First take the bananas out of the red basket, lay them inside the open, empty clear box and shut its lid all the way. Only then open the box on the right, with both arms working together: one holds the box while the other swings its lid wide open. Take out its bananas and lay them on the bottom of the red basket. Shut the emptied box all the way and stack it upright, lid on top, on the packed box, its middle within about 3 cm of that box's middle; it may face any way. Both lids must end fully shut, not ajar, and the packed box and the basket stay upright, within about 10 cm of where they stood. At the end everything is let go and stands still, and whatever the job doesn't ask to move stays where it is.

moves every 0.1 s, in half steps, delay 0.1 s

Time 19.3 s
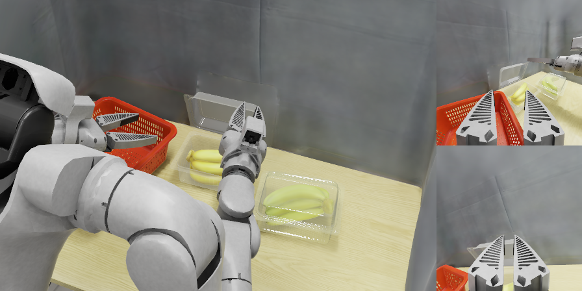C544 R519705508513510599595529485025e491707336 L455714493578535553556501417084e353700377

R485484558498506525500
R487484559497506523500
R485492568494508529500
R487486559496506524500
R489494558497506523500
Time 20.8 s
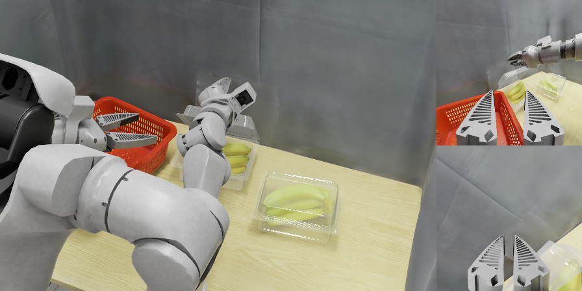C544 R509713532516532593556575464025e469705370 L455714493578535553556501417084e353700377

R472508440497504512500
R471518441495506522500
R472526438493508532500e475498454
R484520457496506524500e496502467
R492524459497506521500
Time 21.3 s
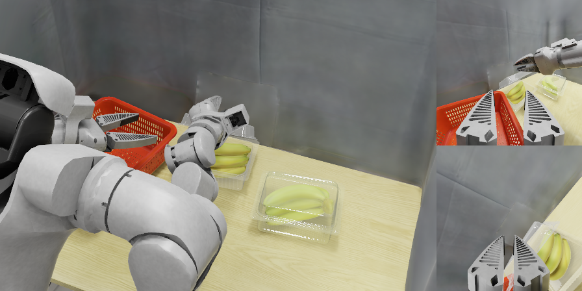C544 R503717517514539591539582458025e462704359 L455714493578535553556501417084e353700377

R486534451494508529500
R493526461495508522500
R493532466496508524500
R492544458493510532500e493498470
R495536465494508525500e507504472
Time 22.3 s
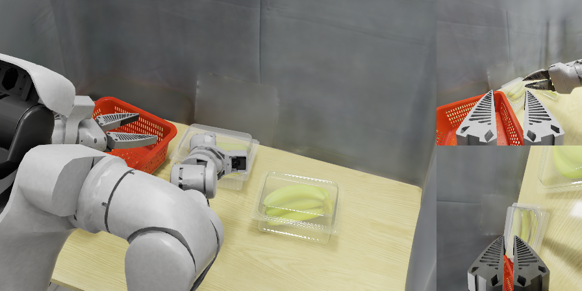C544 R497735501505551586500586449025e457702348 L455714493578535553556501417084e353700377

R502518490
R499518489499502503500
R498516490
R500508496e513504490
Re515506493
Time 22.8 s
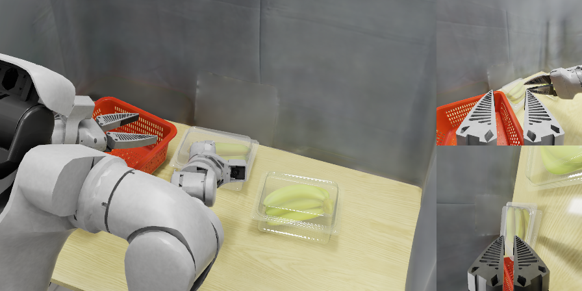C544 R496740499505552585497585448025e459703345 L455714493578535553556501417084e353700377

hold
R503486501
R503474501
R503476503
R503482507
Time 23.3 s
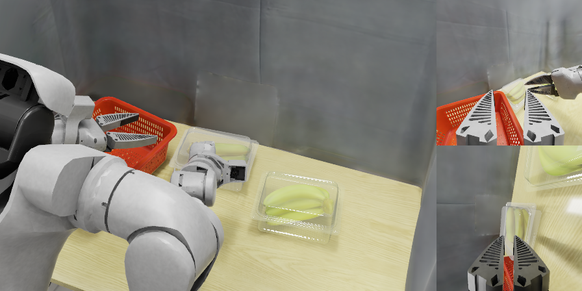C544 R496739498505553585497585447025e460704344 L455714493578535553556501417084e353700377

R503490505
R503490505
R502490504
R502492504
R502494504
R501496502
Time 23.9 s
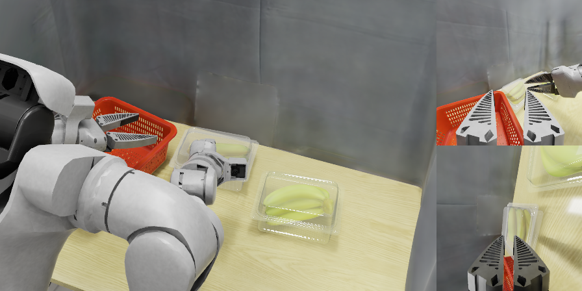C544 R496738498505552585497585448025e460704344 L455714493578535553556501417084e353700377

hold
hold
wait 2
R512484477504500500485
R522470452509502500485
R524474438506504499493
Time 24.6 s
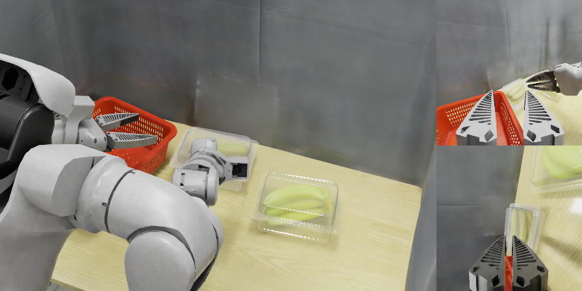C544 R498734496505550587496587451013e461703342 L455714493578535553556501417084e353700377

R526492433506504499500
R535502431510504498500
R535512431507502497500
R532516430508502498500
R535516431508502498500
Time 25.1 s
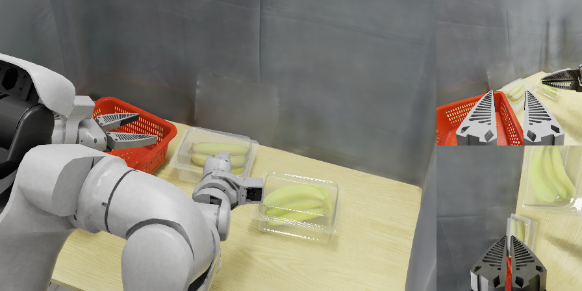C544 R507730482509541591496591459009e461699325 L455714493578535553556501417084e353700377

R532520430506502499500
R533518432508502498500
R535518431508504498500
R533522432506504499500
R533522432506502499500
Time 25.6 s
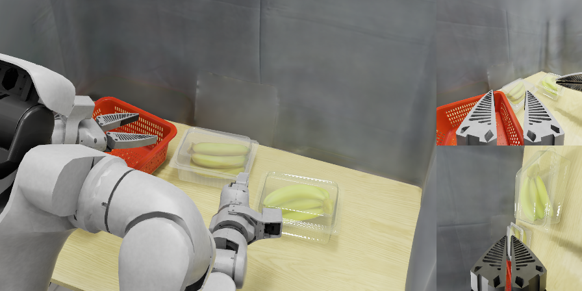C544 R517730467513531594497595469009e462693310 L455714493578535553556501417084e353700377

R535522431506502499500
R533522432506502499500
R533528437508504498500
R536536439510504498500
R536540444508504498500
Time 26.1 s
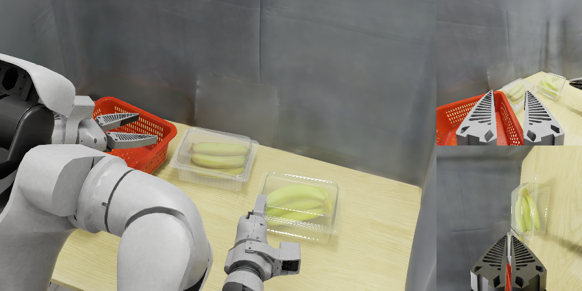C544 R527732452516522596498598478009e464687301 L455714493578535553556501417084e353700377

R534552458511504499500
R530558473511504499500
R527556483510504498500
R516530492505502497500
R510528498504502498500
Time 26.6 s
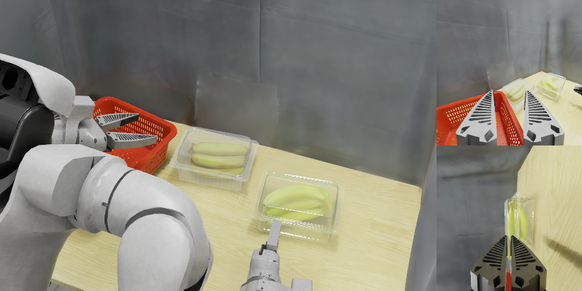C544 R535743444520512597498599488009e466688302 L455714493578535553556501417084e353700377

R509526500506502499500
R511530499
R511524499504502498500
R507520501
R507518501
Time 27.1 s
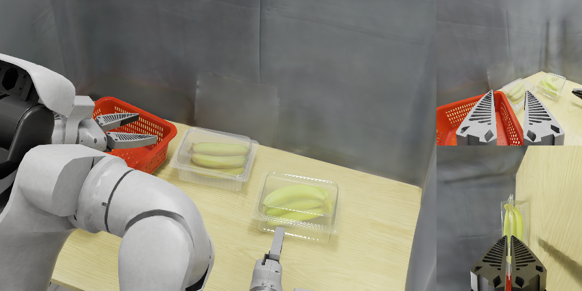C544 R537748444522508597498600492009e468692306 L455714493578535553556501417084e353700377

R506514499502500499500
R504512500
R503514501502500499500
R503512501e498510514
R502512499
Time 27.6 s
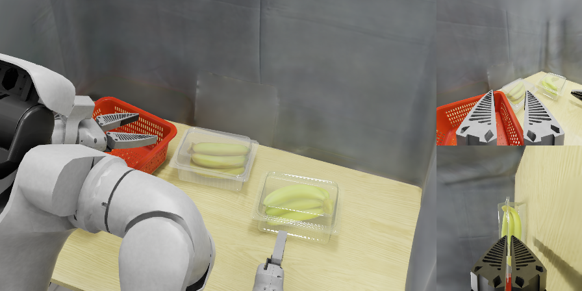C544 R538751444522506597499600494009e469693308 L455714493578535553556501417084e353700377

R504506498
R502504499
hold
hold
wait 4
R508500518 L518506483487498491476
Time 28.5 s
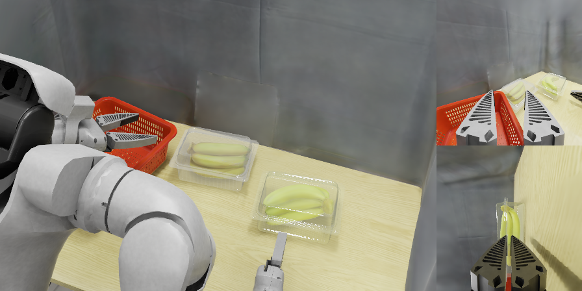C544 R538752444522506597499600494009e469694310 L455714493578535553556501417084e354700376

R515498537 L538512467473498479476
R511500534 L547516459467496476490
R505500520 L549516458469496475500
R500504513 L547516459468496473500
R499504512 L544520458466496474500
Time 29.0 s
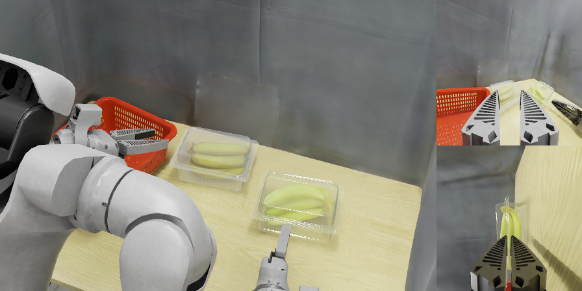C544 R541752449522506597499600494009e470697313 L464716486583531547555473421059e362701372

R499506512 L546520457467496476500
R499506512 L548520456467496476500
R499506512 L548520456466496474500e520494477
R500504509 L546518457464496475500e511492480
R499504507e499504507 L524518471479498488500e496496491
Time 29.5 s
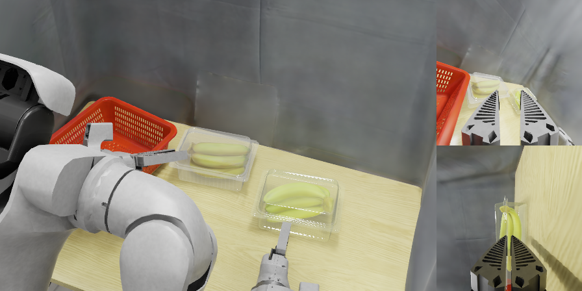C544 R541752452522506597499600494009e471698315 L475719477587524542548441435059e371700365

R497504503e498502505 L509510487492500497500e485498500
R500504504 L519510480487498491500
R501504502e502502504 L520508482489498490500e494498496
R500504504 L529510476480498485500e499496494
R500504504e501502502 L518510483487500491500e489498501
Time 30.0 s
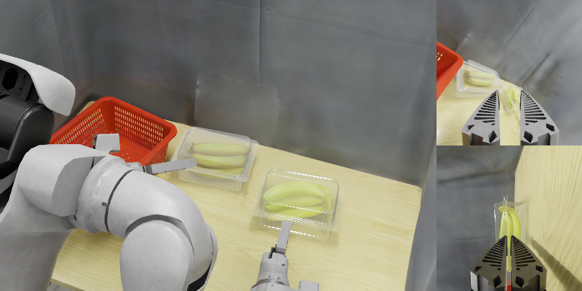C544 R541753453522506597499600494009e471698316 L480722472589521541542428444059e371699363

R501502506 L529514471481498487500
R500502504e501502502 L519510480487498491500e492498497
R500502504 L528510474480498485500e496498495
R497502503e501502502 L517510484487500491500e486500504
R498502505 L526512475483498486500
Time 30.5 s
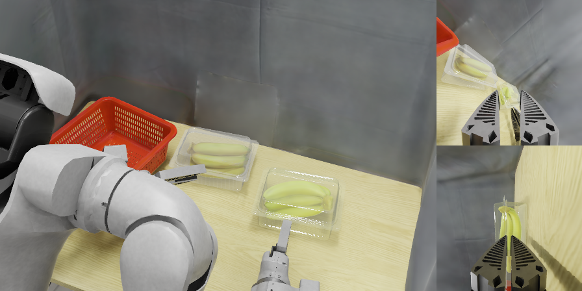C544 R542753453522506597499600494009e471699316 L485724467590517539534417456059e370699363

R497502503e501500502 L518506483489498490500e492498502
R498500505 L528510474480498485500e497498499
R497500503500500500491e500500500 L517510484487498491500e489500505
R498498505500500500491 L527516477483498486500
R498500505 L536518473476496480500
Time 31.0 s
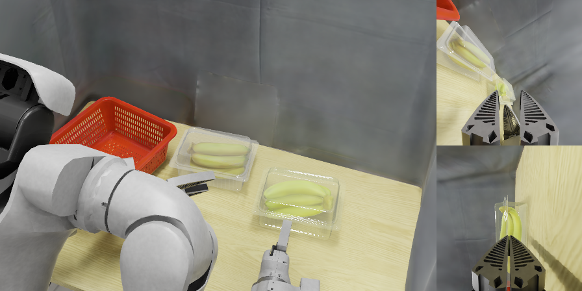C544 R542752454522506597499600494001e471699317 L491726463591512539525408469059e369699363

R497500503e500500500 L528512479481498487500e499502507
R497500503 L533514481483498486500e494508516
R497498503 L538528478482498484500
R497498503 L539528480482498484500
L533518489485498487500e506512522
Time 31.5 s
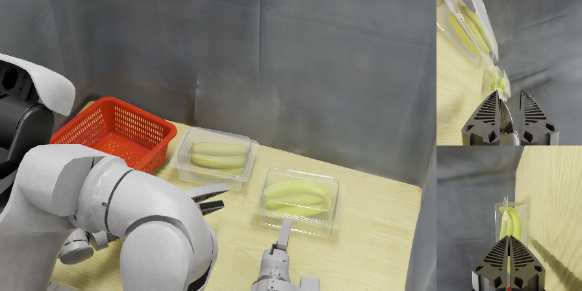C544 R542752455522506597500600494001e471699317 L499732457592506539513402486059e371700364

L530514493489498490500e495512528
L520522495493500494500
L516516497493500494500
L514508498495498494500
L514504498496498495500e494508520
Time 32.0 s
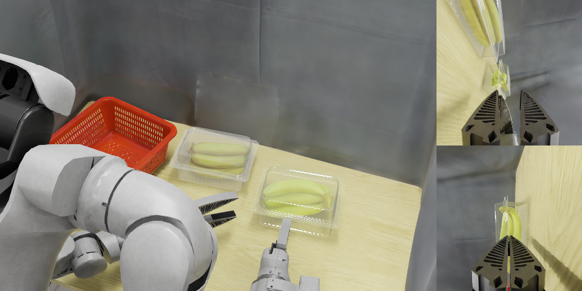C544 R542752455522506597500600494001e471699317 L505737455592503540505400496059e373702368

L513504499497500497500e488508526
L505510502497500499500
L507506501
L511504499498500496500
L509500500497500495500e496506520
